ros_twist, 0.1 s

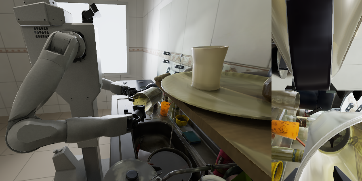R 425 -160 358, 52 85 -5, -7 10 99, 40. L 397 -34 395, 31 -95 10, -1 10 99, 24. Camera 260 -955 784, 13 93 -34, 99 -14 0

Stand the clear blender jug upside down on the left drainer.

right_twist: {linear: {x: -0.071, y: -0.147, z: 0.023}, angular: {x: 0.04, y: -0.02, z: -0.01}}
right_gripper: {position: 0.040}
left_twist: {linear: {x: 0.000, y: 0.000, z: 0.000}, angular: {x: 0.00, y: 0.00, z: 0.00}}
left_gripper: {position: 0.000}
